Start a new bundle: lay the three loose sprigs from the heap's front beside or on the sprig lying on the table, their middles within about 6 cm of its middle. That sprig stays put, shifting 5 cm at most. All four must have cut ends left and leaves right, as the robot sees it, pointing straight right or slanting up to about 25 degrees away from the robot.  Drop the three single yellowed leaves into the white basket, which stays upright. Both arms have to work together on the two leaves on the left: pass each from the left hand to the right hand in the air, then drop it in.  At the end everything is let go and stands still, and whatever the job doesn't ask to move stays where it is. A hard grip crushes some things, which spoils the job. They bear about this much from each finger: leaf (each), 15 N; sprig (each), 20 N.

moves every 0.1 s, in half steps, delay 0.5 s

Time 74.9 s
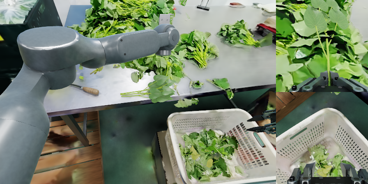C551 R630631315463590522551500586050e650551210 L538602424512556582599491492005e457549310

L503496497e497508500
L502496499e497508500
L502494499
L501492502
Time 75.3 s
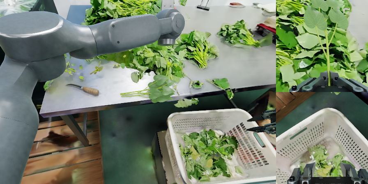C551 R630631315463590522551500586050e650551210 L537589420512556582599491492005e453543309

L503494500
L503496500
hold
hold
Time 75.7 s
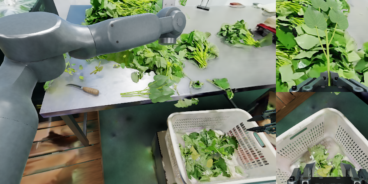C551 R630631315463590522551500586050e650551210 L537589419512556582599491491005e453543309

hold
hold
hold
L487500474500512500500
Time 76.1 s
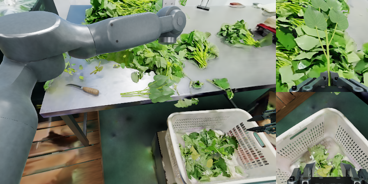C551 R630631315463590522551500586050e650551210 L538588419512556582599491491005e452543309

L474500452500524500500
L464500439500530500500
L472502433500532500500
L470502431500532500500
L469500433500530500500
L469500433500530500500
L469502433500530500500
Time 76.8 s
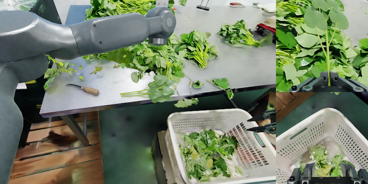C551 R630631315463590522551500586050e650551210 L534588414521555581598491481005e441543307

L466502435498530501500
L467502434498530501500e436472449
L467500437500528500500e440468448
L464504436501528502500
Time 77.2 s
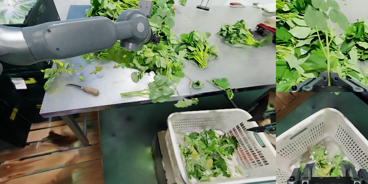C551 R630631315463590522551500586050e650551210 L527588401539555574591490459005e422542299

L463510435498528501500
L464508436500528500500
L464514439500530500500e462478453
L464520439498530501500e470474457
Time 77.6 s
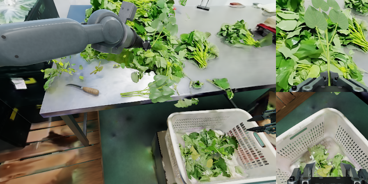C551 R630631315463590522551500586050e650551210 L522588389553555564581490442005e409539290

L464530446498528501500
L467538450499526498500
L470552463499526498500
L473560470498528501500
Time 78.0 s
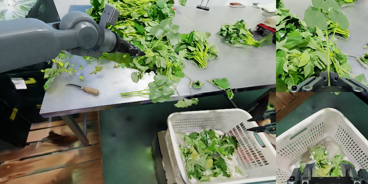C551 R630631315463590522551500586050e650551210 L514589375567555550564491424005e397537279

L479568484498528501500
L485568491500526500500
L487574497498526501500
L490572498498528501500
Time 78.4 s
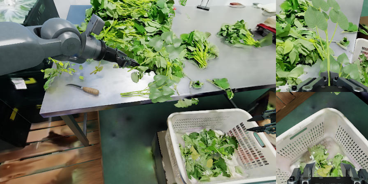C551 R630631315463590522551500586050e650551210 L509593364575555536548491413005e393535273

L491572502498526501500
L488572502498526501500
L490570503500514500500
L491568508
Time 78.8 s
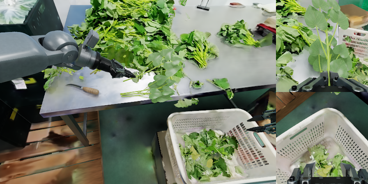C551 R630631315463590522551500586050e650551210 L506608359582555517526491404005e395539277

L494556502
L498542501
L497522503500500500517
L497510500498500501517
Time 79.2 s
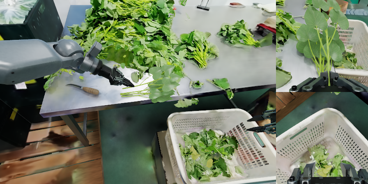C551 R630631315463590522551500586050e650551210 L505622357583555500506491401005e402545285

L500500500500500500513
hold
hold
hold
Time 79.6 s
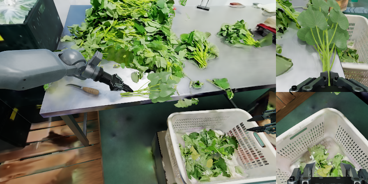C551 R630631315463590522551500586050e650551210 L504632358583555500506491401005e404549287

hold
L486482496
L474462493
L462440487
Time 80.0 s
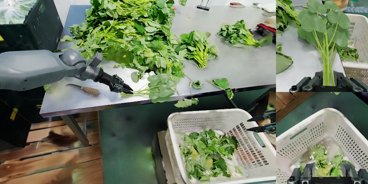C551 R630631315463590522551500586050e650551210 L504633358583555500506490401022e404550287

L458432477
L453422471
L452418467
L453416464
L453416461
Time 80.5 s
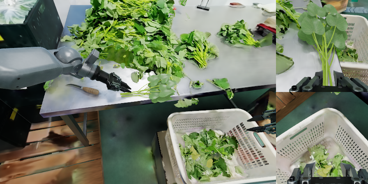C551 R630631315463590522551500586050e650551210 L500628357583556500506491401022e401547284

L453416458500500500529
L454416460500500500529
L460424463500502500519
L462430466500502500505
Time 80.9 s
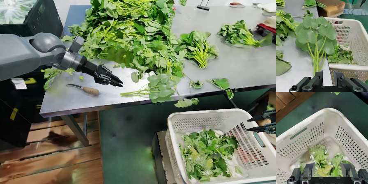C551 R630631315463590522551500586050e650551210 L490611352583555500506491401022e393539274

L467444472
L474452480
L487476487
L496492495
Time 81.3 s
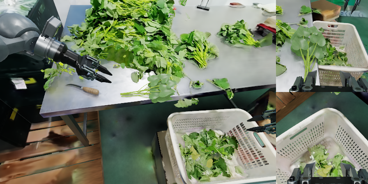C551 R630631315463590522551500586050e650551210 L480594344583556500506490401047e386534262

hold
hold
hold
hold
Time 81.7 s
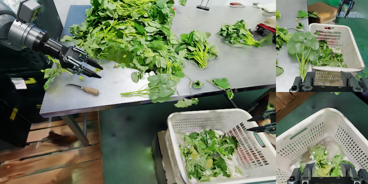C551 R630631315463590522551500586050e650551210 L475584339583556499506490401050e383532255

hold
hold
hold
hold
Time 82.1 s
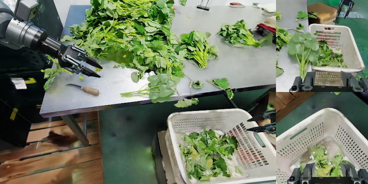C551 R630631315463590522551500586050e650551210 L474583339583556499506491401050e383532255

hold
hold
hold
hold
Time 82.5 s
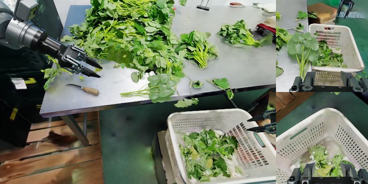C551 R630631315463590522551500586050e650551210 L474583338583556499506490401050e383532254

hold
hold
hold
hold
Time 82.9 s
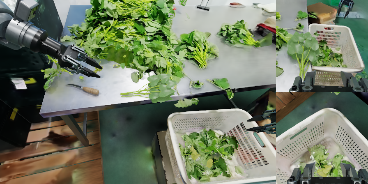C551 R630631315463590522551500586050e650551210 L474583338583556499506490401050e383532254

done
